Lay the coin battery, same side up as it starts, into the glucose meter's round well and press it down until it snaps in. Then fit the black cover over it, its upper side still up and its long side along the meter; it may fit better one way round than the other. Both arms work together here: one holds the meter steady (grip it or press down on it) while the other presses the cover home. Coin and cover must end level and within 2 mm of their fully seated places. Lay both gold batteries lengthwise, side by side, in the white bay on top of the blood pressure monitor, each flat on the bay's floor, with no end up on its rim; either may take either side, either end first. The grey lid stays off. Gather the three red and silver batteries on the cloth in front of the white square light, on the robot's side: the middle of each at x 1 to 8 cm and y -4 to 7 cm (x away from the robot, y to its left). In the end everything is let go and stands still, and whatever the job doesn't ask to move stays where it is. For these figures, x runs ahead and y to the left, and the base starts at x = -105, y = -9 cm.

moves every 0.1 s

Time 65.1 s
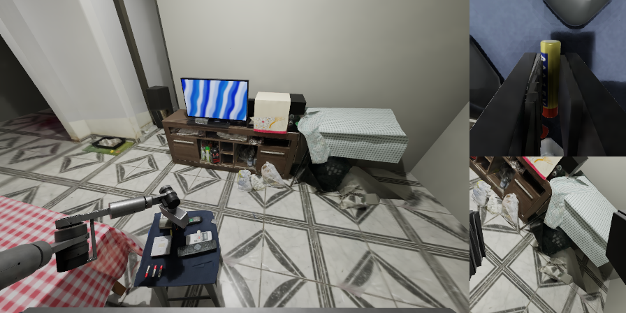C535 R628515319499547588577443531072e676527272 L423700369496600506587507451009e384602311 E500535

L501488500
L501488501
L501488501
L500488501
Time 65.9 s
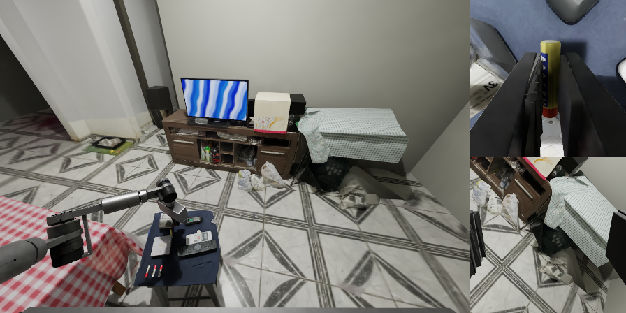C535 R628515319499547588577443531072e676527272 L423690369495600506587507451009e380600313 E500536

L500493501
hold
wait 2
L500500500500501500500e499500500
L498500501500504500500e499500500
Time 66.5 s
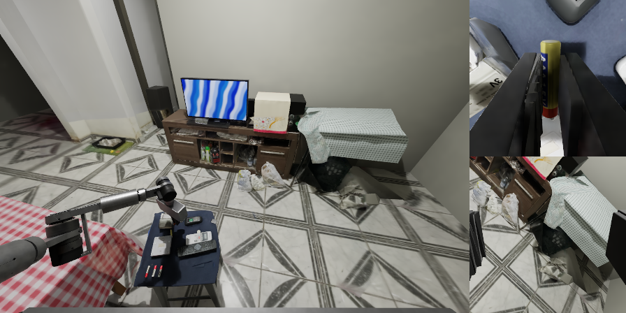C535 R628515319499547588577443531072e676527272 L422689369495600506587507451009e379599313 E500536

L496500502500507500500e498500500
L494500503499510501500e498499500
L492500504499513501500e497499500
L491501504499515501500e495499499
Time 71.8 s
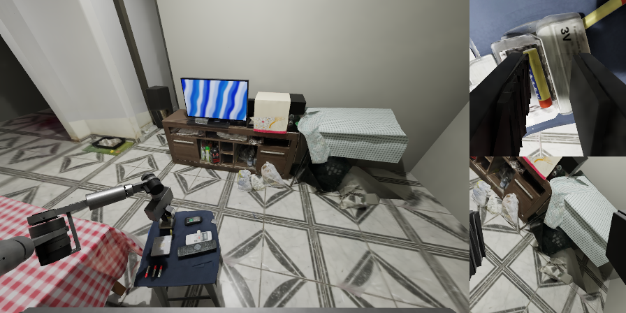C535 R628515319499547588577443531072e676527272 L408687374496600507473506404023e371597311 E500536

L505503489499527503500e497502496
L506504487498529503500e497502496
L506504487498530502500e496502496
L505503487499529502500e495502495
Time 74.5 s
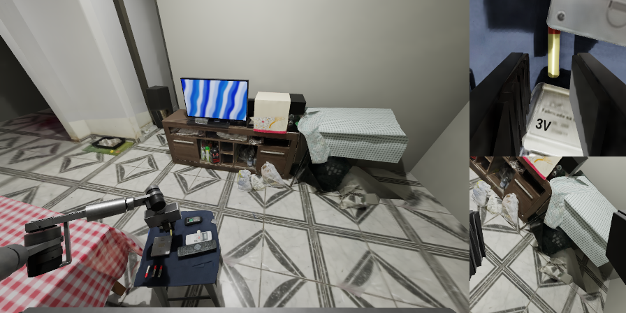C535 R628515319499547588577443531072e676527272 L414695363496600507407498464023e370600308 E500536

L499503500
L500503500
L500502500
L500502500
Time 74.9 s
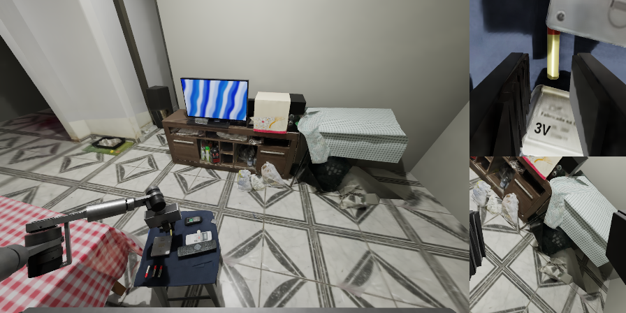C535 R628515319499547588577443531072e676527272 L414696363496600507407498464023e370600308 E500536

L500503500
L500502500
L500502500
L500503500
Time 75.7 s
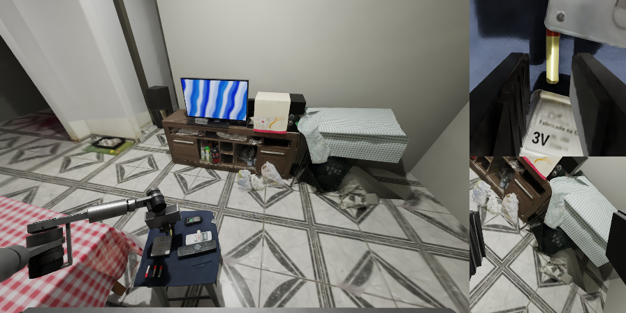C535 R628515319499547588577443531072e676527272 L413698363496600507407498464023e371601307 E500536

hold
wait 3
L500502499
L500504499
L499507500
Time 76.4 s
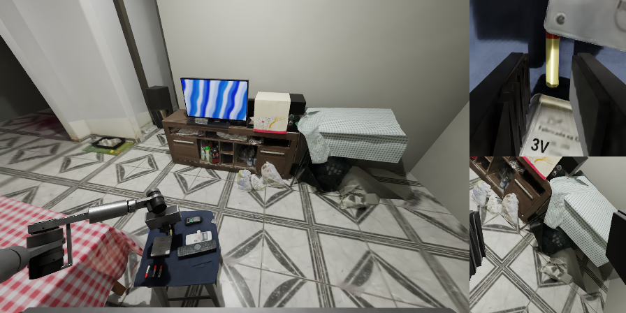C535 R628515319499547588577443531072e676527272 L413699363496600507407498465023e372601307 E500536

L499509500
L500510500
L500511500
L500510500
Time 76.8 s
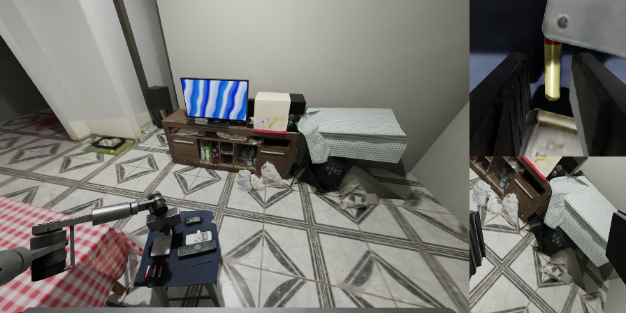C535 R628515319499547588577443531072e676527272 L413704363496600507407498465023e373602307 E500536

L500510500
L500507500
L500503500
L500502501
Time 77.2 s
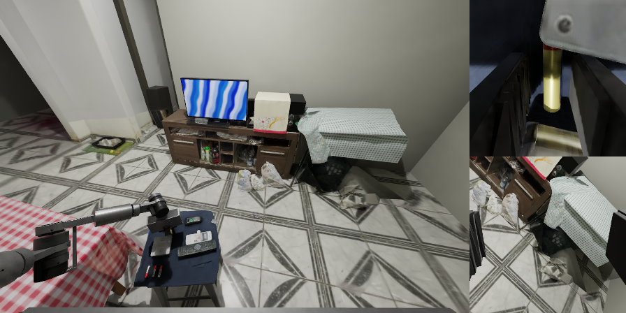C535 R628515319499547588577443531072e676527272 L413706363495600507407498465023e375603307 E500536

L500502500
hold
hold
L501501500501500500484
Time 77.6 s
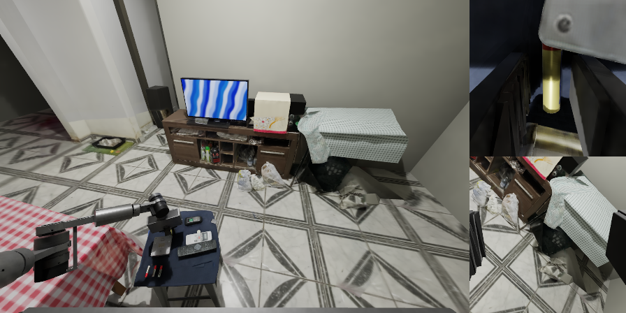C535 R628515319499547588577443531072e676527272 L412706363495600507407498464017e375603307 E500536

L500501500501500500484
L500500500500500500500
L500500500500500500500
L503501502
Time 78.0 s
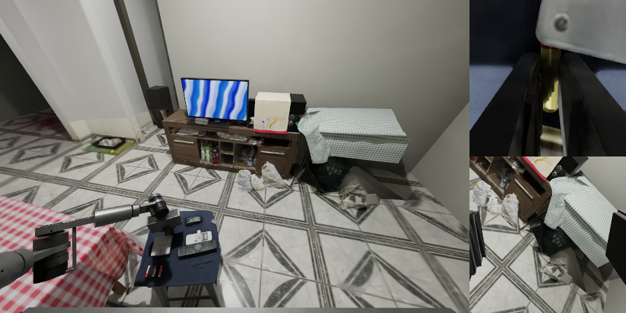C535 R628515319499547588577443531072e676527272 L413706363495600508406498465009e375603306 E500536

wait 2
L502498501
L503496503
L502493502
L501491501
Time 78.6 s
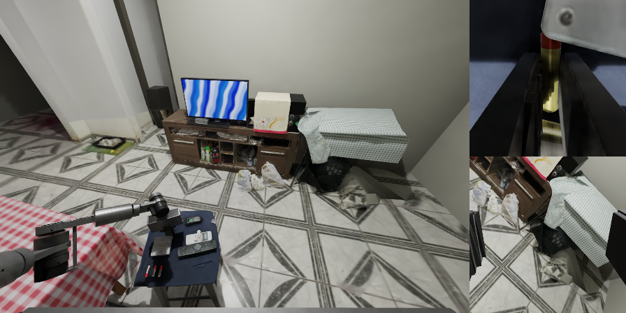C535 R628515319499547588577443531072e676527272 L413705363495600507406498465009e375603307 E500536

L501491500
L500491500
L500492500
L500492501
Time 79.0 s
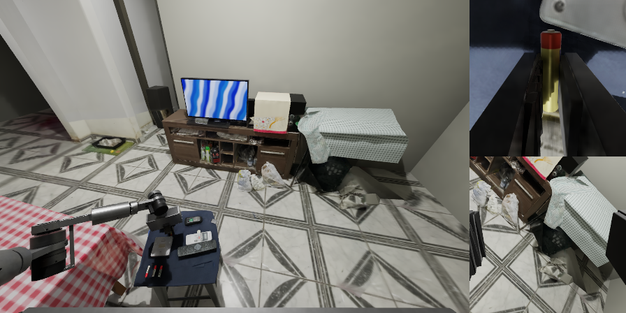C535 R628515319499547588577443531072e676527272 L414701363495600507406498465009e373602307 E500536

L500491501
L500491500
L500490500
L501489500
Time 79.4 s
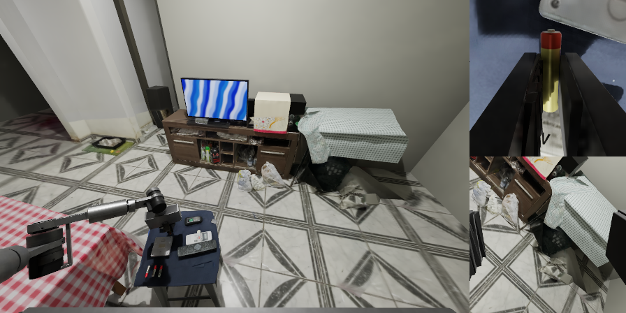C535 R628515319499547588577443531072e676527272 L414697363495600507406498465009e371601307 E500536

L501488500
L501488500
L500488500
L500488500
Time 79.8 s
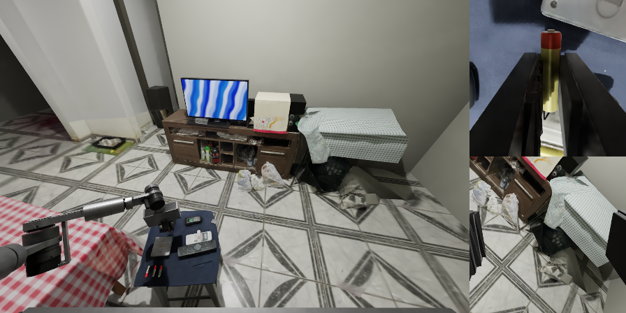C535 R628515319499547588577443531072e676527272 L414692363495600507406498465009e369599308 E500536

L501489500
L501488500
L501493500
hold
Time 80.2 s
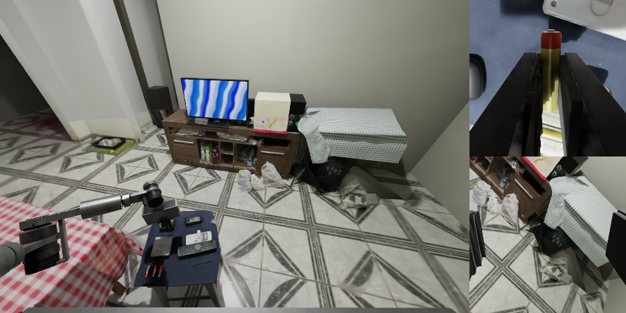C535 R628515319499547588577443531072e676527272 L414688363495600507406498465009e368598308 E500536

hold
hold
L500500501500498500500e500500501
L498500504500493500500e501500501
L497500508501487499500e502499502
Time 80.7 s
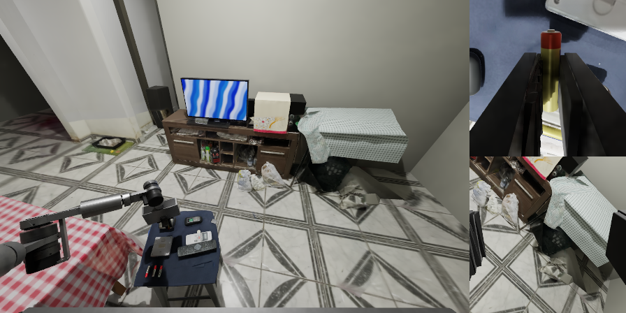C535 R628515319499547588577443531072e676527272 L413687364495600508409499458009e368598309 E500536

L495500511501480498500e503499503
L493500513501475498500e504499504
L493500515502472498500e505498505
L493499516502470498500e506498506
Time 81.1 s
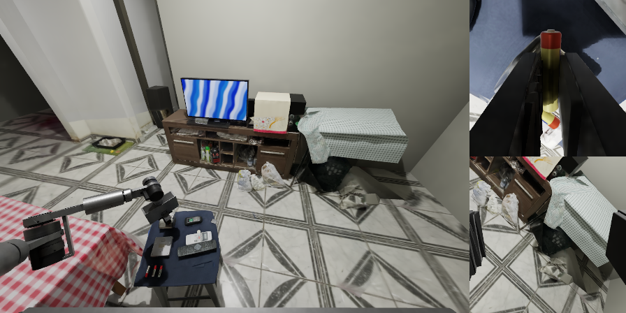C535 R628515319499547588577443531072e676527272 L410687369495600508429502430009e369597310 E500536

L492499516501468498500e506498506
L493499515501468497500e506498506
L493499514501469497500e505498505
L492500513501471498500e505498505
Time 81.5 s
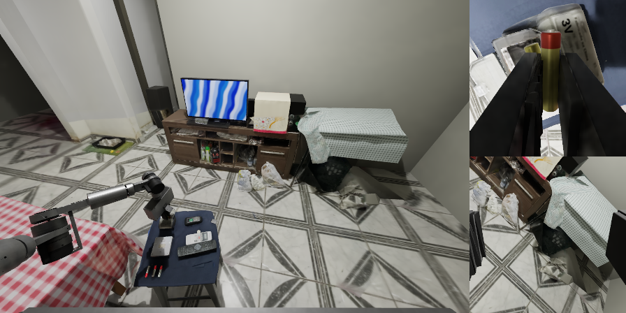C535 R628515319499547588577443531072e676527272 L406687376495600507476506403009e372596312 E500536

L494499511501475498500e504498504
L495499509501479498500e503498503
L497500507501484498500e502499502
L498500503500491499500e502500501
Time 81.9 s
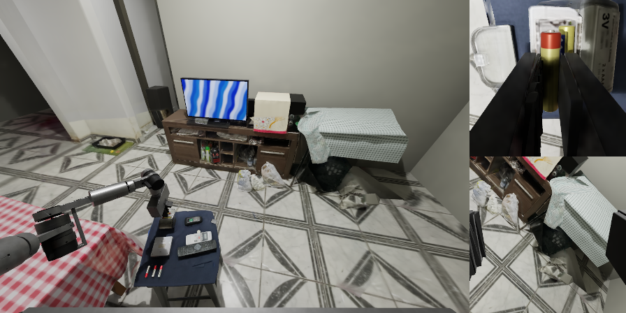C535 R628515319499547588577443531072e676527272 L404687379496600507504507400009e373596314 E500536

L499500501500497500500e501500501
hold
hold
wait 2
L501503500
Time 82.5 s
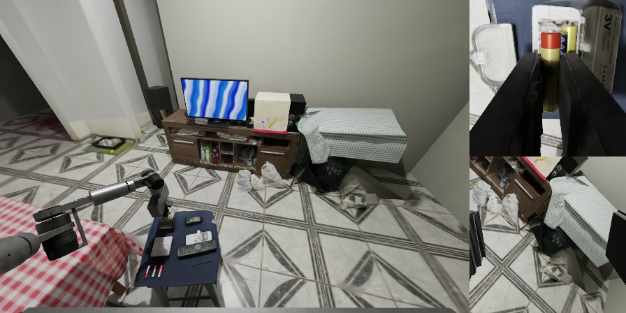C535 R628515319499547588577443531072e676527272 L404687380496600507506507400009e373596314 E500536

L501506501
L500505500
L500503500
L500502500
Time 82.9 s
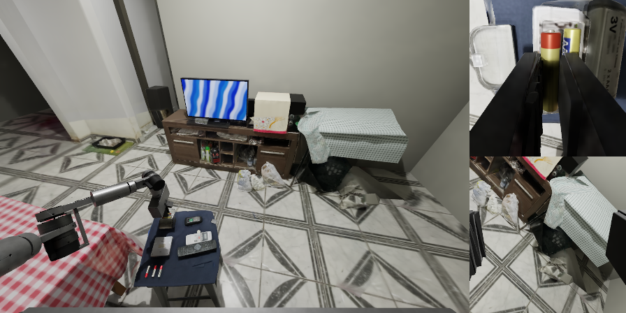C535 R628515319499547588577443531072e676527272 L404689380496600507507507401009e374596314 E500536

L500502500
hold
hold
L500501500500500500507
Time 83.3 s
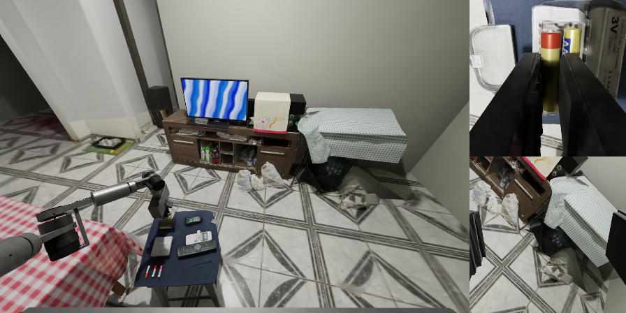C535 R628515319499547588577443531072e676527272 L404689380496600507507507401011e375596314 E500536

L500501500500500500507
hold
hold
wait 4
L500494500
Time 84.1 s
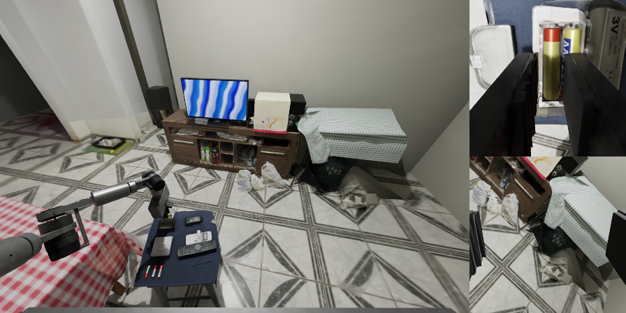C535 R628515319499547588577443531072e676527272 L404689380496600507507507400015e374596314 E500536

L500488500
L501488500500500500514
L500490500500500500514
L501490500
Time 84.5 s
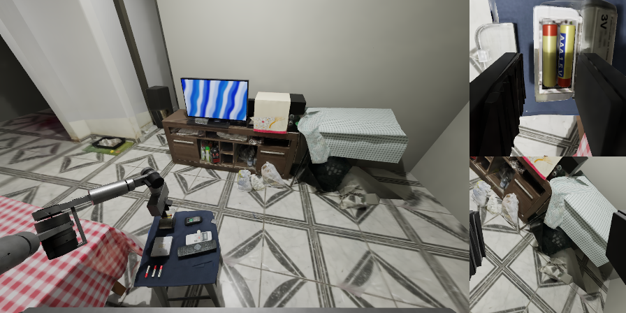C535 R628515319499547588577443531072e676527272 L404685380496600507506507400029e373595314 E500536

L501489500
L500494501
hold
hold
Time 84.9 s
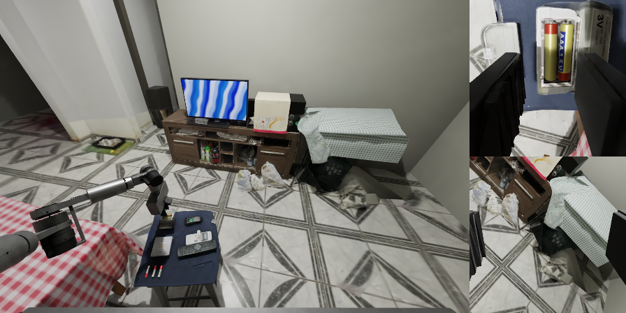C535 R628515319499547588577443531072e677527271 L405682380496600507506507400029e372594315 E500536

hold
B501496495
B501492489
B502487485
B502485482
B502484481
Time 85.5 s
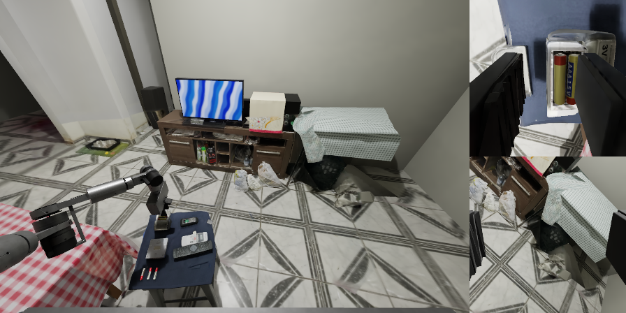C535 R629516320499547588577443531072e677528272 L405683380496600507506507400029e373595315 E500536

B502484481
B502484481
B503485481
B503485480
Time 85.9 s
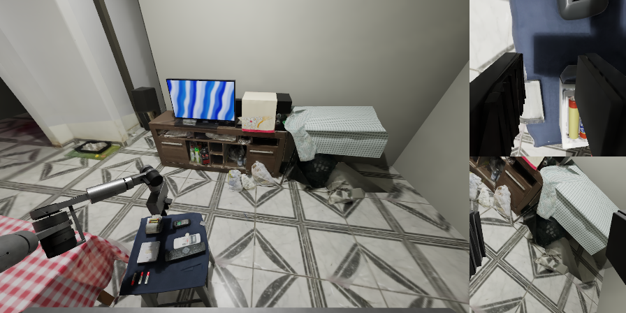C536 R631515319500547588577443530072e679527271 L408682381496600507506507400029e375594315 E500536

B503485480
B502485480
B502484481
B502484481
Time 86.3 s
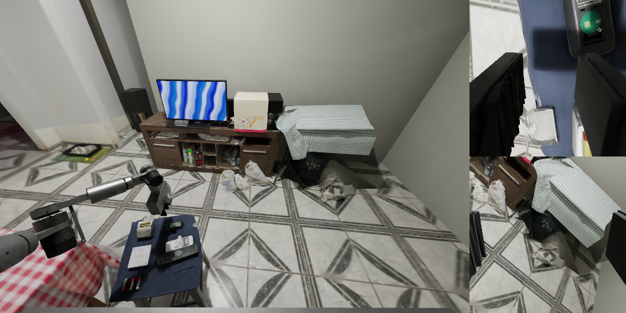C536 R626514320499547588577443530072e675526273 L403681381496600507506507400029e370593316 E500536

B502484481
B503484481
B503485480
B503485480
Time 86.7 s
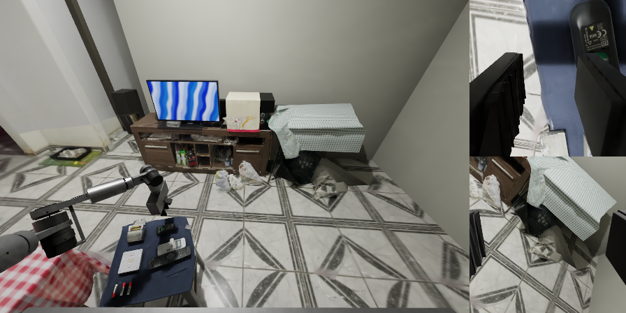C536 R628515319501547588577443529072e675527270 L406682383496600507504507400029e372594318 E500536

B502489486
B501493491
hold
hold
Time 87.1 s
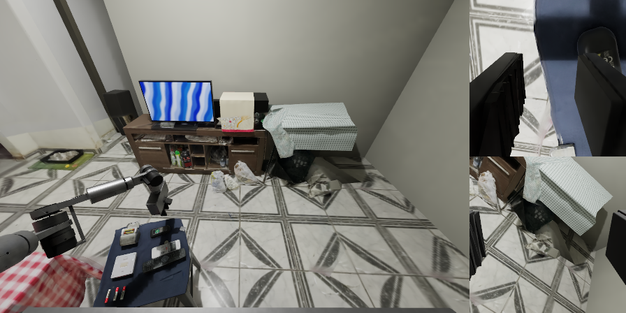C536 R628518321499547588577443530072e677530274 L405685382496600507506507400029e372597316 E500536

hold
hold
hold
L500501499500501500500e500501499
L500504496500506501500e499502498
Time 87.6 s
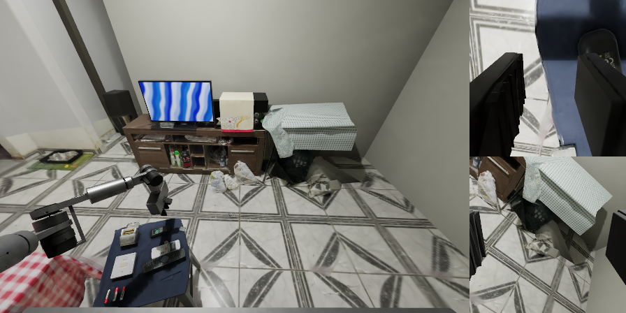C536 R628518321499547588577443530072e677530274 L405685382496600507504507400029e372597316 E500536

L500508492499513502500e497503496
L501512488499519502500e496504494
L501515485499523503500e494506492
L500517482499526504500e494507491
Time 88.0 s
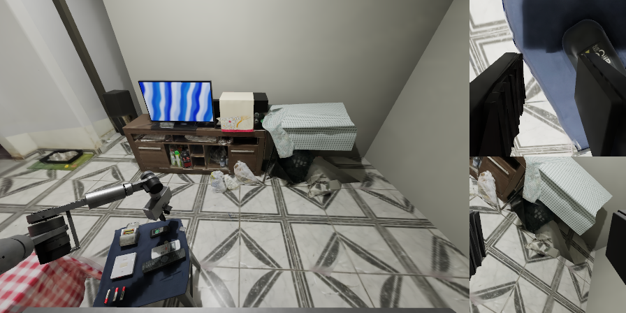C536 R628518321499547588577443530072e677530274 L406690376494600507473506404029e370599314 E500536

L502518480498529503500e493507490
L502519477497530503500e493507490
L503519475498530503500e493507489
L503518475498529502500e493507489
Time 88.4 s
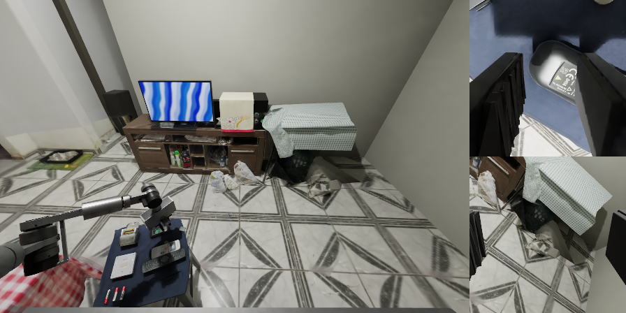C536 R628518321499547588577443530072e677530274 L407697368494600508437502423029e368602310 E500536

L504517475497527502500e494506490
L503515477497524502500e495505491
L503512480498520501500e495504492
L502509485499515500500e496503494
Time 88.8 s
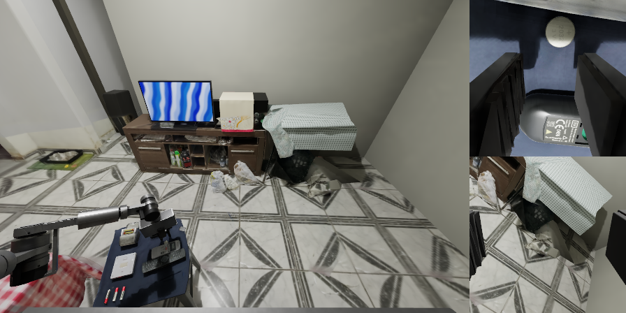C536 R628518321499547588577443530072e677530274 L409703359494600507413498451029e366604306 E500536

L501505491499509500500e498502496
L500502496e500501499
hold
hold
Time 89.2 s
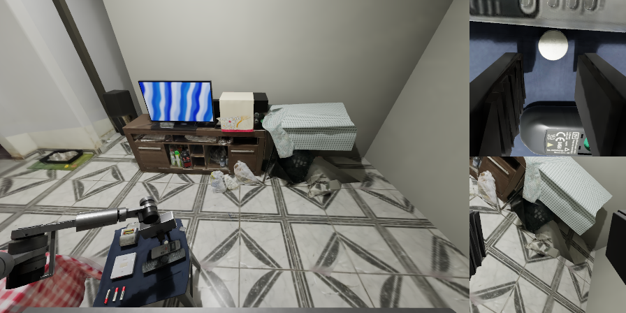C536 R628518321499547588577443530072e677530274 L409705357495600506409498458029e365604305 E500536

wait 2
L500501499
L500502498
L500503497
L500503497
L500503498
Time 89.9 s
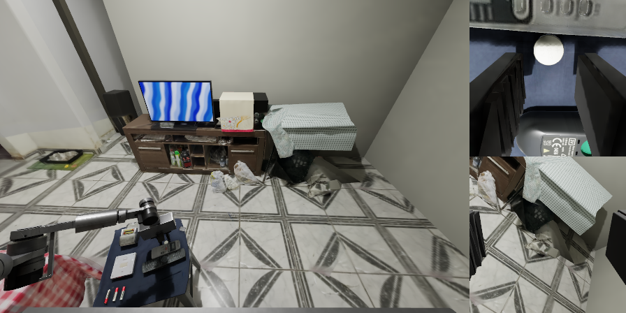C536 R628518321499547588577443530072e677530274 L409706356494600506409498459029e365604304 E500536

L500502498
L499502499
L500502499
L500502499
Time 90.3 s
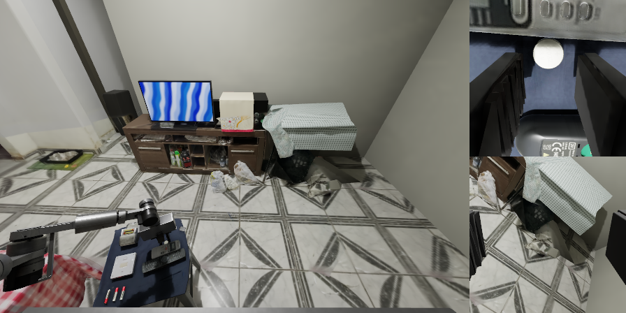C536 R628518321499547588577443530072e677530274 L409706355495600507409498459029e365605304 E500536

L500502499
L500503500
L500503500
L500502500
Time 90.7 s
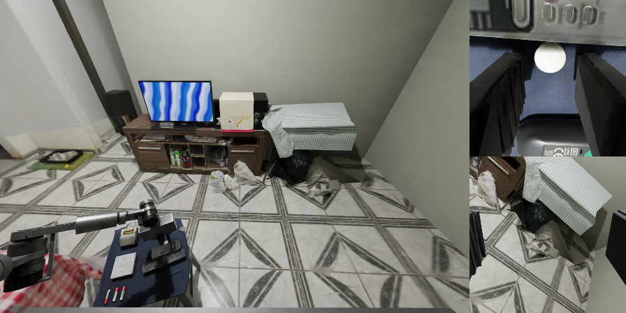C536 R628518321499547588577443530072e677530274 L409707355495600507409498459029e365605304 E500536

L500502500
L500503500
L500502500
hold
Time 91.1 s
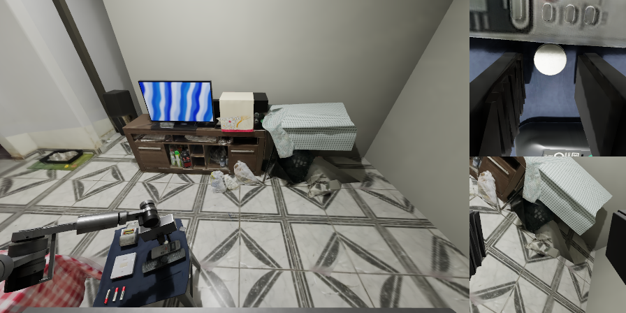C536 R628518321499547588577443530072e677530274 L409708355495600507409498459029e366605304 E500536

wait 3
L500501501499499501500
L501502502
L502504502
L500506500
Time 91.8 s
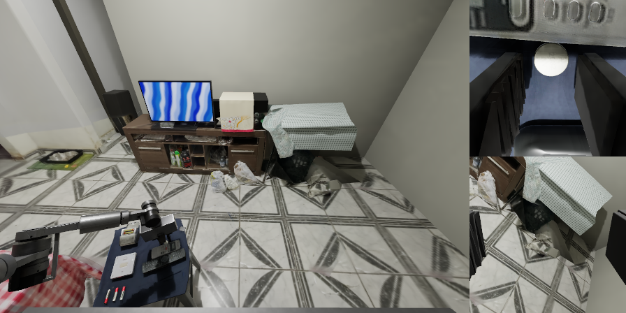C536 R628518321499547588577443530072e677530274 L409709356494600506409497458029e367606305 E500536

L499505499
L499503500
L499503500
L500503500
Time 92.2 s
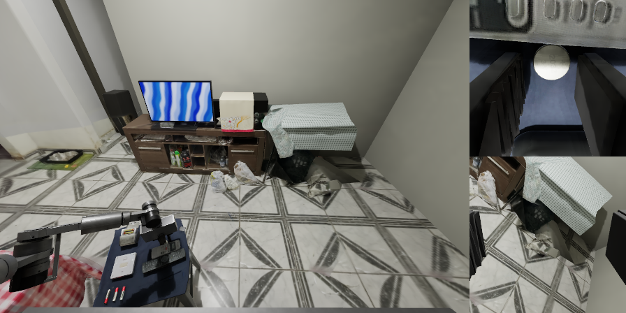C536 R628518321499547588577443530072e677530274 L409710356494600506409497458029e368606304 E500536

hold
hold
L499500499500500500485
L499500499500500500485
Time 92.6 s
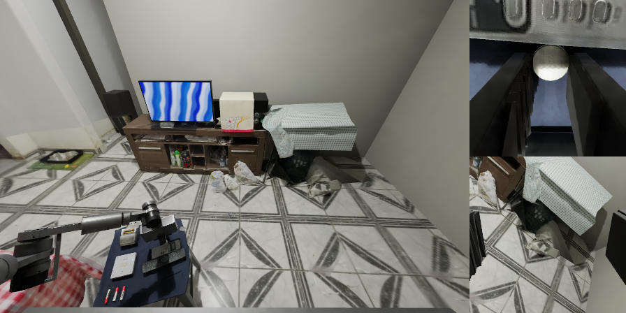C536 R628518321499547588577443530072e677530274 L409711356494600506409497458019e368606304 E500536

L500500500500500500495
hold
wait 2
L500495500500500500507
L500490500
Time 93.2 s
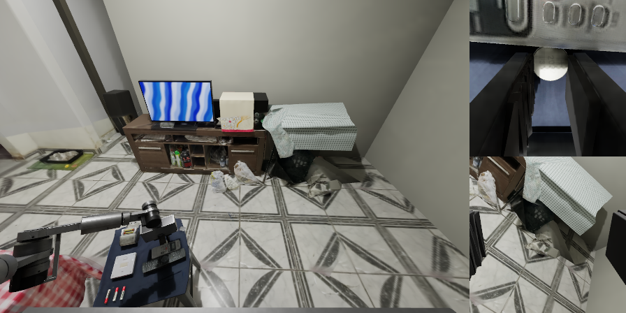C536 R628518321499547588577443530072e677530274 L409710355494600506409497459018e368606304 E500536

L501489500
L500489501
L500488500
L500488499
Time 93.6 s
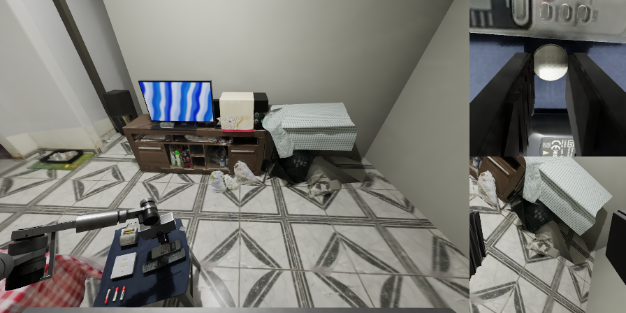C536 R628518321499547588577443530072e677530274 L409705355494600506409497459018e365604305 E500536

L501493500
hold
hold
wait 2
L499500500500498500500e500500500
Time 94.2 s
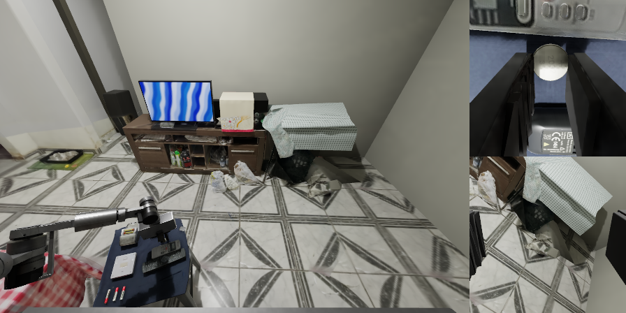C536 R628518321499547588577443530072e677530274 L409703355494600506409497458018e365604305 E500536

L498500501500494500500e500500500
L496499503501490499500e499499500
L495499505501485499500e498499501
L492499506501480499500e500499501
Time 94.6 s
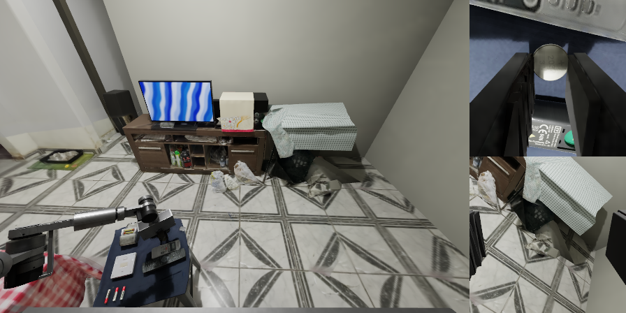C536 R628518321499547588577443530072e677530274 L408703356494600506416498445018e364603305 E500536

L491498507501477499500e499499501
L491498507501475499500e499498502
L491498508502473499500e498498501
L489498508502472499500e498498501
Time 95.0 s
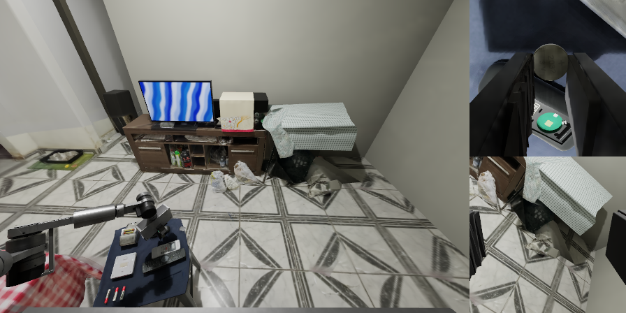C536 R628518321499547588577443530072e677530274 L404702360494600505448501414018e364603306 E500536

L489498508502472499500e498498501
L490497508502471499500e498498501
L491497507502472498500e498498501
L491498507502475498500e498498500
